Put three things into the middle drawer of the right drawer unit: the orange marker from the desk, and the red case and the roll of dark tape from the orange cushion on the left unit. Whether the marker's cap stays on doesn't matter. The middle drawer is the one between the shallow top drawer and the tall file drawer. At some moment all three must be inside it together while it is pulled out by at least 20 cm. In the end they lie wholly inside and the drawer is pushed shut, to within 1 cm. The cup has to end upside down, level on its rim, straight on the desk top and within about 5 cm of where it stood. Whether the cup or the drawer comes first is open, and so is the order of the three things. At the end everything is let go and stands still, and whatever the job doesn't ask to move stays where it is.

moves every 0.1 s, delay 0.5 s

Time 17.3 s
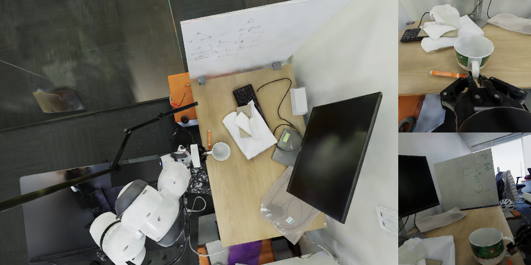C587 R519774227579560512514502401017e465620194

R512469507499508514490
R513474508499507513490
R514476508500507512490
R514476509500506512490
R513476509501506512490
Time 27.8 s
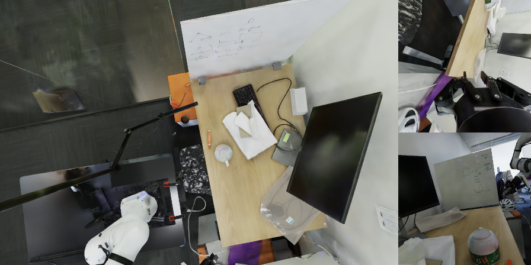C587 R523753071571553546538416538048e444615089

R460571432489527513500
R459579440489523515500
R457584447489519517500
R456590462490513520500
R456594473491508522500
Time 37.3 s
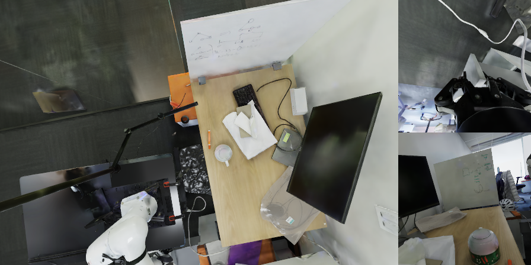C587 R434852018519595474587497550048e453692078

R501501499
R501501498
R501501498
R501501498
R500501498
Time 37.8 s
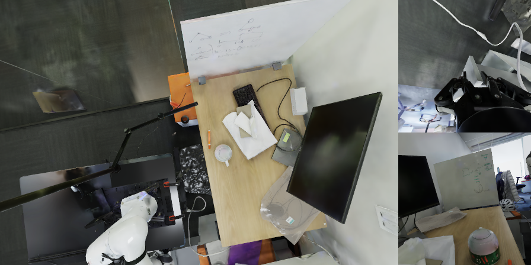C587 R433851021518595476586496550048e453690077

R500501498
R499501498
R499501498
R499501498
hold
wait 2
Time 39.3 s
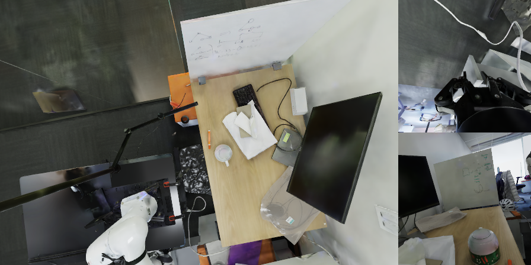C587 R434851020519595475587496550048e454689077

R563417508504466488500
R569421521506463489500
R571425532508462492500
R570431548509463496500
R567435558510465499500
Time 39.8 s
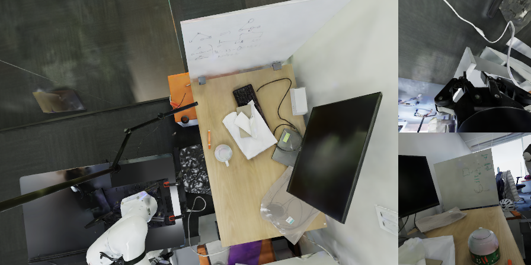C587 R440836017524594475581495559048e458676076

R562439568511468503500
R556441574511471506500
R550443579511474508500
R546444582510476510500
R540446585509477511500
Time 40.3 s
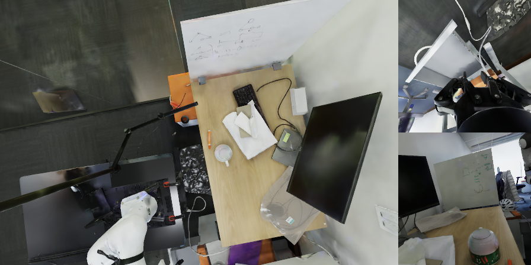C587 R467811019542590495544484588048e462654080

R536447586508478511500
R531448588507479512500
R528449588506480512500
R524451590505481512495
R521452590504481512495
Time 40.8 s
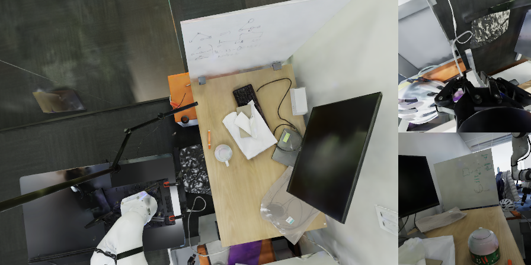C587 R491794042534592519509476597048e473637095

R517453591503481511500
R514454591502481511500e478455548
R511455591501480510500e473457545
R509456591500480509500
R506457592499480507500
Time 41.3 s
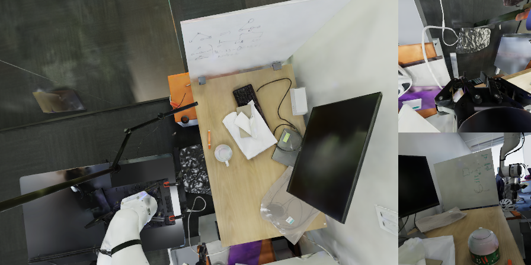C587 R508779072514594532484470594045e479622117

R504459593498480506500
R500461593498480505500
R498463593497480505500
R495465591496479504500
R494466590495479503500
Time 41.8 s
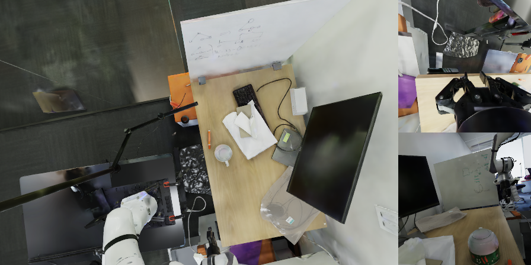C587 R518766105494594535463466586043e476610136

R492468590494479502500
R491470589493479501500
R490473589493478499500
R489476588492478498500
R490479587492479497495
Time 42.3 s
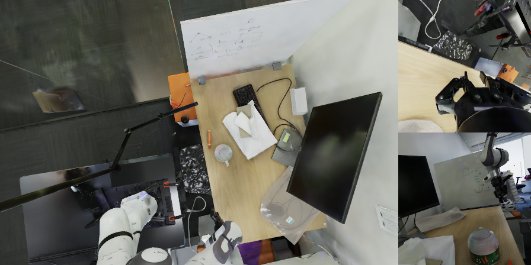C587 R522756141480594529442465573043e468602151

R493482586491479496495
R496487587491479495500
R498491587490479494500
R499499588490479493500e502514533
R501507588489479492500e508521538
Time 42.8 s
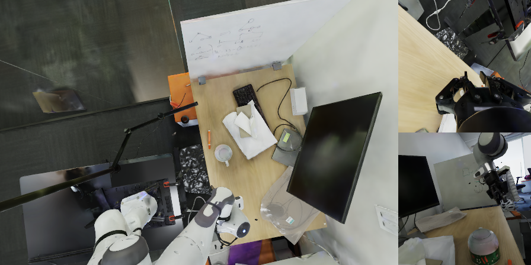C587 R521748177473595516422469555042e459598162

R502518587489480491500
R504525587489481490500
R506534584490482490500
R508540583490483489500
R510545572491486489500
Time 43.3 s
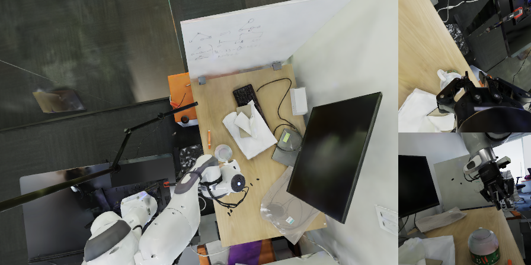C587 R517744212477597501408478532038e455599174

R511548562492488489500
R513546545494491490500
R515543532495494491500
R517533519497497493500
R517525511498498494500
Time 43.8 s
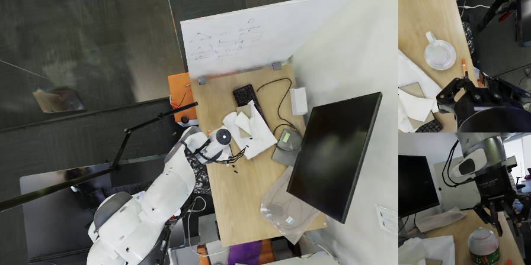C587 R514753244489598487401490508038e457610190

R515513507498499494500
R513505506499500495500
R511500506499500495500
R509498506499500495500
R508498504499500495500
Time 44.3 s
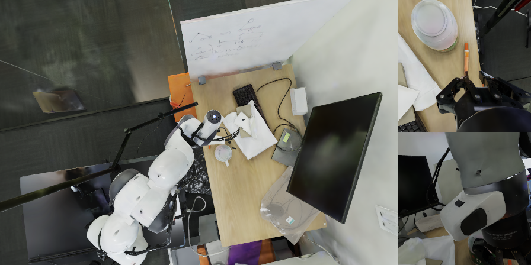C587 R514769257496598480400496498038e459625204

R507498504499501496500
R506499503499501496500
R504500502
R503501501
hold
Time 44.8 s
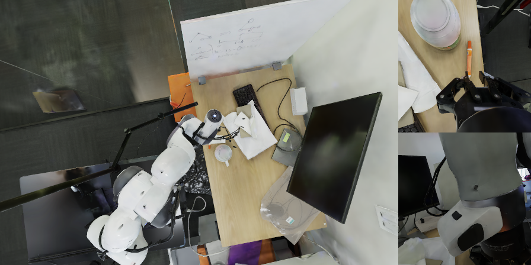C587 R516771258498598480400497497038e460628205

hold
hold
hold
hold
hold
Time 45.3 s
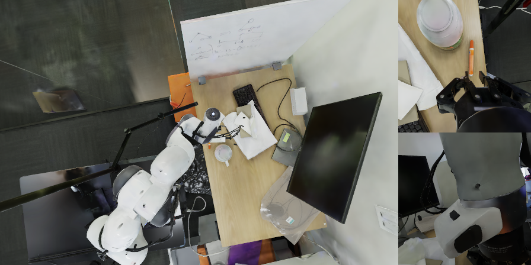C587 R518771259501598479400501497038e459628206

R499506499
R500512498501501501500
R500520496
R500526495500502501500
R500527495
R501526496501503501500
R502520498
R502514500
R502508501
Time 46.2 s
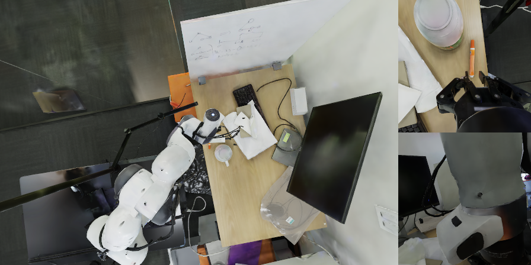C587 R518774258502598479400501498038e460630207

R501503502
hold
hold
R499501500501502502462
R499501500501502502462
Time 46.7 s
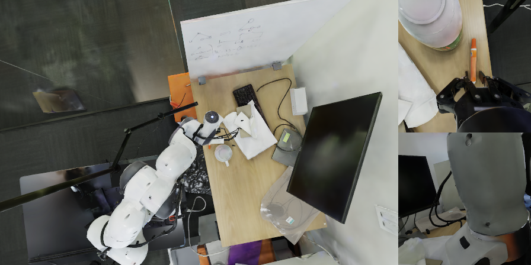C587 R518782256502598478400502499038e461635208

R499501500501502502464
R498501501501501502474
R497501502501501502484
R497501502501500501485
R497501501500500501485
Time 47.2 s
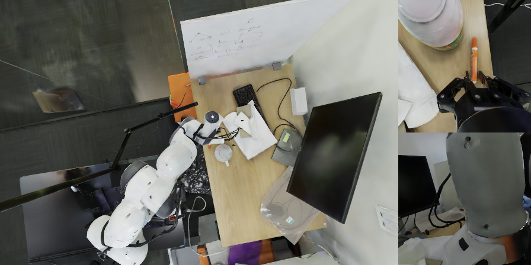C587 R518783257502598478400502499031e462636208

R497501500
R498501500
hold
hold
hold
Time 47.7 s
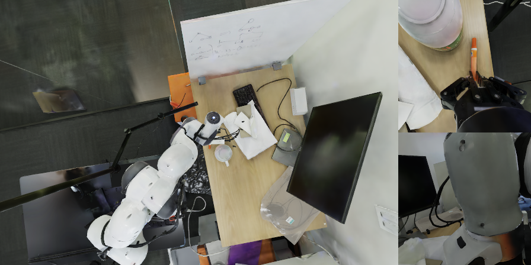C587 R519783257501598479400501501015e462636208

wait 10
R499491499
R499481498
R500464497
R500446497
R501429482502503502490
R501419465504506504490
R501421438506511508490
R501426417508514510490
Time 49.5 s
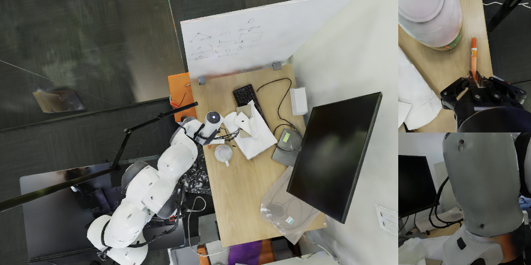C587 R518782257500598478400500501015e462633207

R499437402509516511490
R496446397510517511490
R493455397511518510490
R491461399511518508490
R492469400510518506490
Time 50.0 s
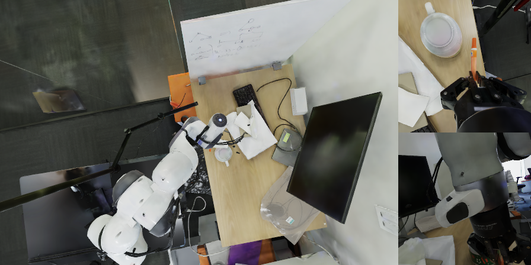C587 R520762248491598482401493509015e461621197

R493474400510518504490
R495480401509518502490
R496485401509518501490
R498490402508517499490
R499494403508517498490
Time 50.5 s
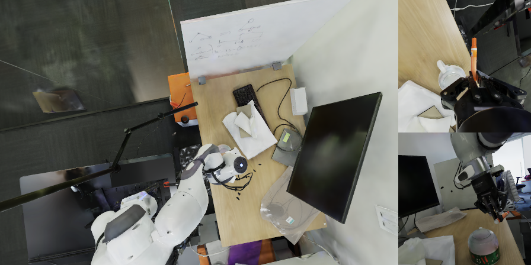C587 R523751214476597496407478528015e463606178

R499498405507517496490
R499502406507517495490e497493457
R499506406506517494490e500497458
R499509405505517493490
R499515405503517493490
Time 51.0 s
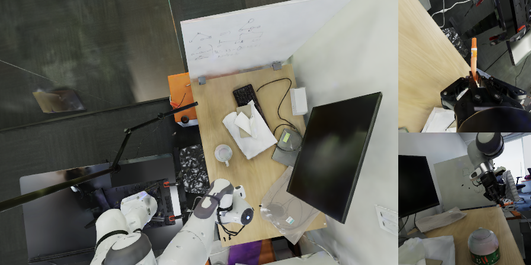C587 R523749178471595513417468545015e463600161

R498519405502517493490
R497523406501516493490
R498525405501516492490
R496528404500516492490
R494530403499516492490
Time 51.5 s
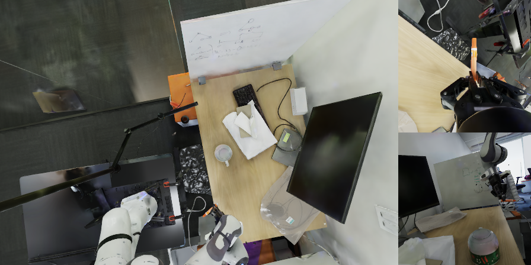C587 R522753142478593529427465559015e465600146

R490531402499515492490
R487533403498515492490
R484534404497515492490
R481535404497516492490e498534442
R478536405497516491490e493536441
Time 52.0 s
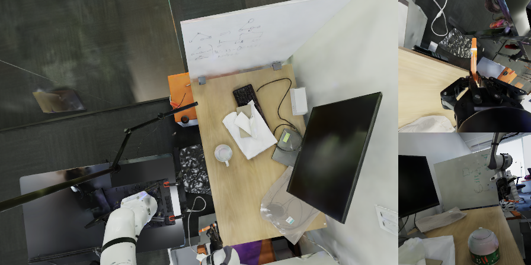C587 R518762109492593537439466571015e471606131

R476537406496516491490
R473539408496516491490
R472540410495517491490
R470542412495517491490
R468544413495518491490
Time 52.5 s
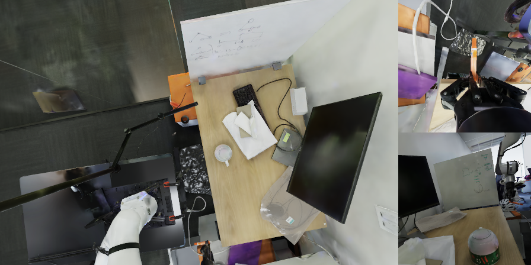C587 R511775076508592538451470582015e473618112

R464546414494519492490
R462548415494520492490
R459552419493522492490
R457555422493524492490
R455560430492527493490
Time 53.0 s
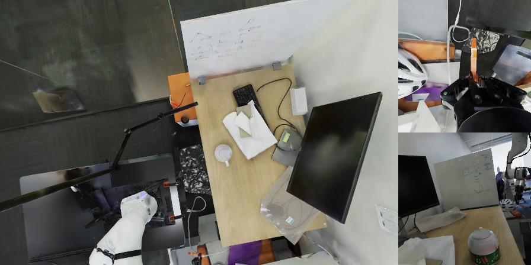C587 R498790046526591532466478591015e467634091

R453564437492529495490
R456567450492530497490
R460568460492529499490e461566487
R467565471493525501490e468563494
R473561478494521502490
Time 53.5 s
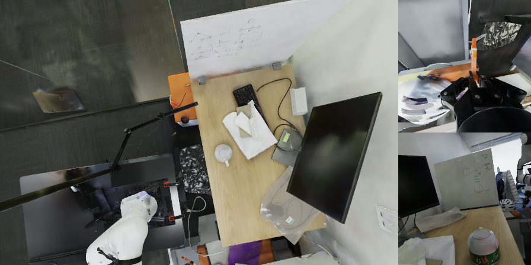C587 R483809020543588518490485598015e455654076

R479553481494516502490
R483547482495512503490
R487539482495509503490
R488532482496506504490
R489523482496505504490
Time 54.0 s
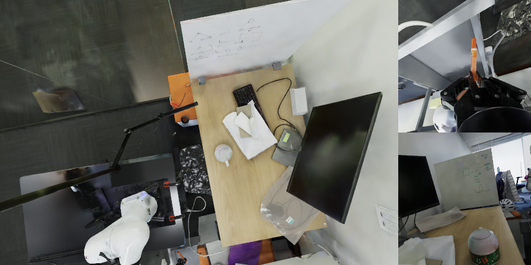C587 R469833010551586497523489597015e442677070

R489517482497505504490
R489509483498505504490
R489504484498505504490
R488500485498504504490
R488498486499504504490
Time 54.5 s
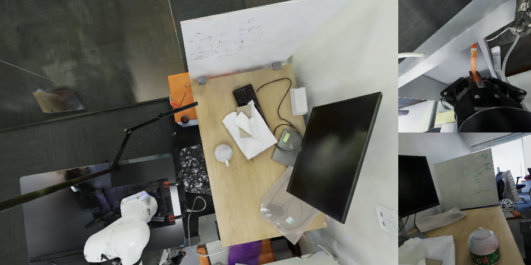C587 R467850010551585490532491594015e438694072

R488497487499504504516
R488497488499504504516
R490498491500503504516
R493498495500502503515
R496499498500500502506
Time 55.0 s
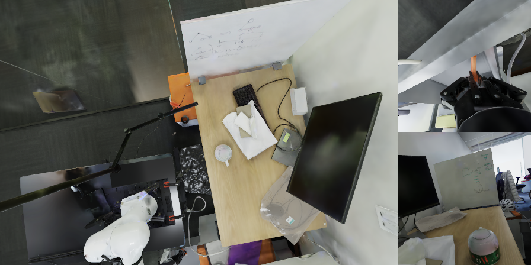C587 R467854009551585489533493594015e437700075

R498499501
hold
hold
hold
hold
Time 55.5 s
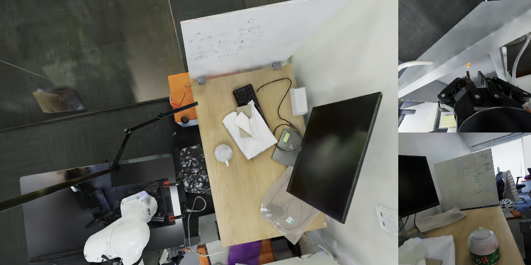C587 R464853005548586485537495593031e437700075

hold
hold
hold
hold
hold
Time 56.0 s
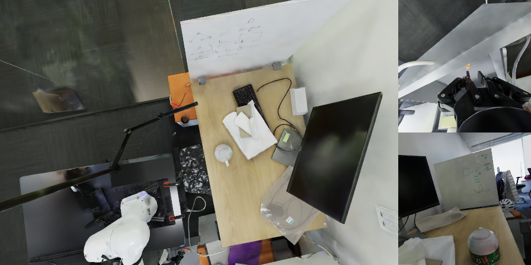C587 R464853005547587486536495593031e437698074

hold
R500489502501500500500
R500479502
R502457505506499500500
R504438508511498500500
R514421522520496502500
R522411537527495504500
R530412555528494508500
R535416567526495511500
R537424577522495512500
R536429581518496513500
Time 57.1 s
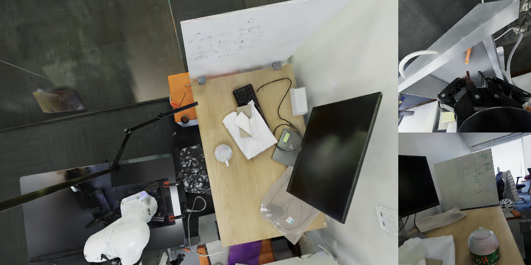C587 R466841005548588492535489593031e440686072

R534433583515497513500
R532435582514498513500
R530438583512499512504
R528440583511499512500
R526444585510500512508
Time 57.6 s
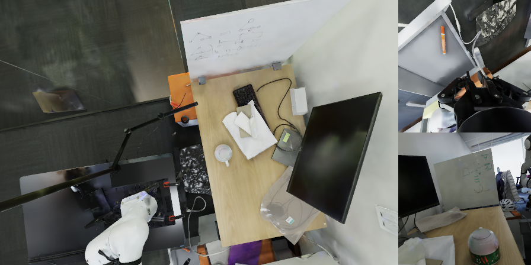C587 R479816021540590519531467589031e453660074

R525447586510501512505
R523451587509502512508e510449551
R522454588509502512500e506453550
R520459589508503512507
R519462589508503511500
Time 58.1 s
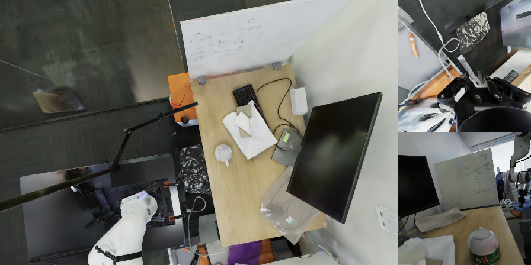C587 R495796051525591534533459585035e467637089

R516466590507503511507
R515468591507503512500
R512471591507503512507
R512473592506502512500
R509476592506502512507
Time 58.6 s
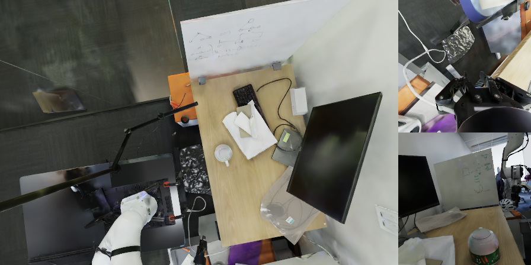C587 R505782084511589545539455580045e473621107

R507477593506502512500
R504480593506502512507
R502481593506502512500
R500483594506502512507
R498485595506502511500
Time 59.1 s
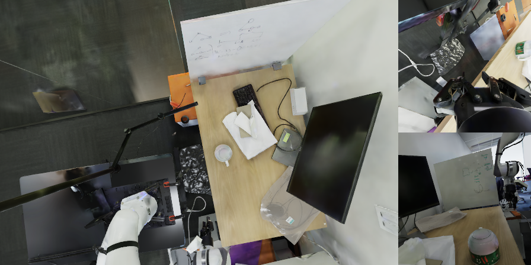C587 R511773124497585552547455576054e474612125

R495488596507503511507
R492490596507503512500
R488492595507504512507
R485495595507504512500
R481500595507505513507
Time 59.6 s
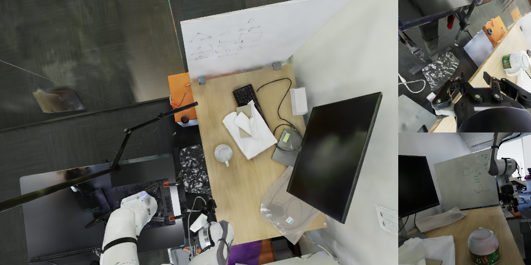C587 R509769157483581556551458575064e475609137

R477504594507505513500
R474509593507506514507
R474512593507507513500
R474517593507507513507
R473520592506508513500
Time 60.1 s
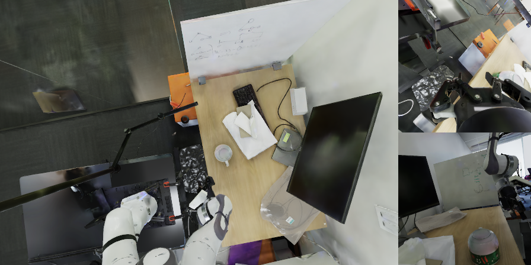C587 R501765196470573561556461573073e476609150

R472526591505509514507
R470530591505510514500
R469535591504511515500
R469540591504511515500
R470547590503513516500
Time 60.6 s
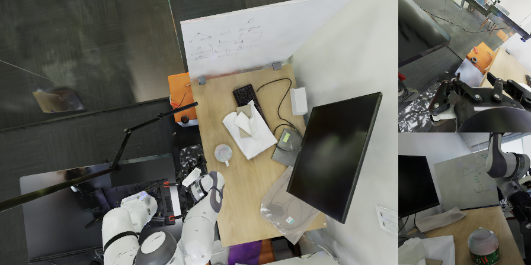C587 R487766226461563567562464570083e479614159

R471552589502514516500
R474559589500515517500
R476564588498516517500
R483566589495517516500
R489567590493518515500
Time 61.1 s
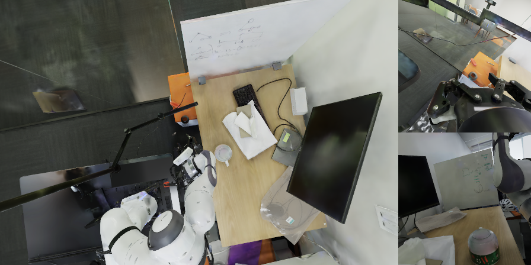C587 R469772256455552573571471564088e486629171

R498564585491517512500
R504560580490516509500
R507554567491513506500
R507548556493511504500e459547543
R507541541495509503500e464537534
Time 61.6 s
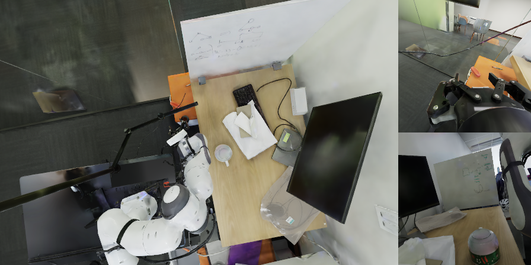C587 R455787285455543578582486555088e488654185

R508536529496508502500
R510529518497506501500
R512523511498506501500
R513519506499506500500
R512517504499505500500
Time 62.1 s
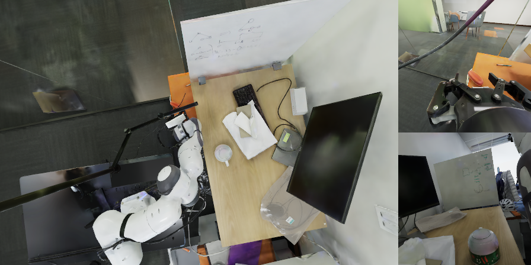C587 R451800309459545579588498547088e479672200

R510516503499505500500
R509515503499504500500
R507513503499503500500
R504509504
R501504504
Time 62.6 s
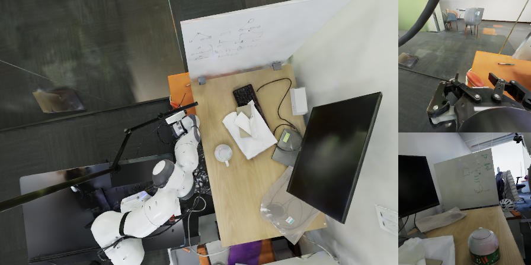C587 R451805314460546579589499545088e474676205

R500500503
R500498502
R501497500
R501497499
R500498498
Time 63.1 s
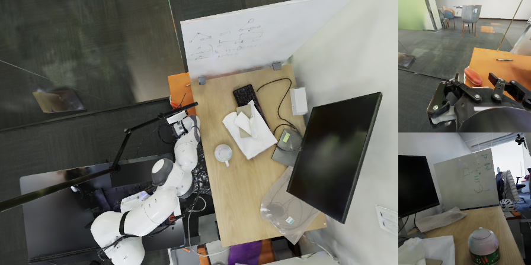C587 R454809315463548580591500542088e473679206

R499498498
R499498498
R499498498
R499498498
R499498498
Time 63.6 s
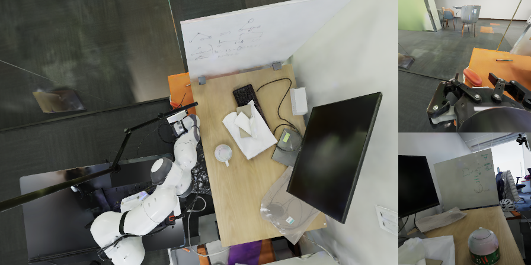C587 R454809316464547580591500541088e472680207

R498504502
R497509506
R496516511
R495523516
R494527518e470528516
R495529519e467530516
R496525517
R499520516
R501514512
R504511508
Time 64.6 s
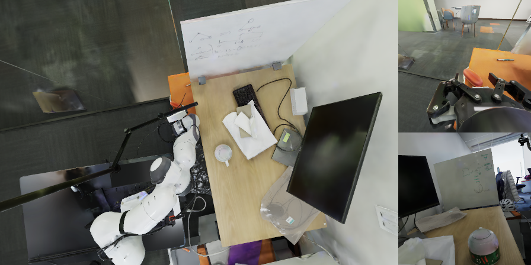C587 R453812318463547580591501541088e469682208

R505510504
R505509503
R503508502500501500460
R502507503500501500460
R501507502500501500460
